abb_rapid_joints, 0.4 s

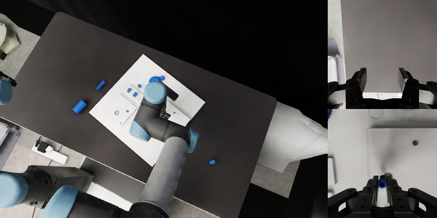R joints -179 -75 119 -134 -90 18, 491 -110 66, 0 0 -100, -29 -96 0, 11. L joints -165 -98 123 -115 -90 14, 350 480 185, 0 0 -100, 0 -100 0, 44. Camera 269 -231 1130, 22 9 -97, 39 -92 0
T_ROB_R: MoveAbsJ [-179.4,-74.8,119.0,-134.1,-89.8,17.6], vmax, fine, tool0;
T_ROB_R: g_MoveTo 11.3;
T_ROB_L: MoveAbsJ [-165.4,-97.9,122.8,-114.9,-89.9,14.5], vmax, fine, tool0;
T_ROB_L: g_MoveTo 44.4;

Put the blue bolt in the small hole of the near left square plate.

T_ROB_R: MoveAbsJ [-163.5,-72.8,116.0,-133.2,-89.7,33.5], vmax, fine, tool0;
T_ROB_R: g_MoveTo 0.3;
T_ROB_L: g_MoveTo 44.3;
